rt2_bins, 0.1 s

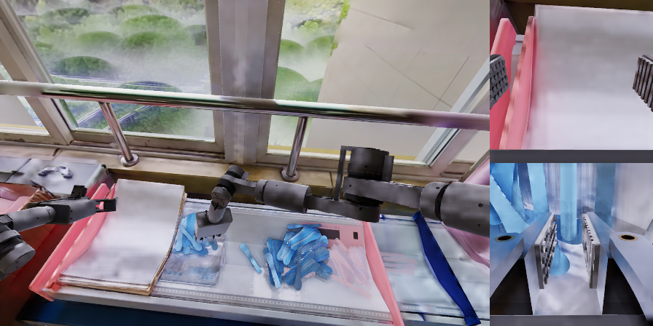R 448 126 7, 17 21 -96, 33 -93 -14, 19. L 480 440 160, 72 1 -69, 0 -100 -1, 81. Base. Camera 58 4 747, 72 1 -69, 4 -100 3

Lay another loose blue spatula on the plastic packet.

0 128 128 128 128 128 128 191 128 128 128 128 128 128 0 128 128 128
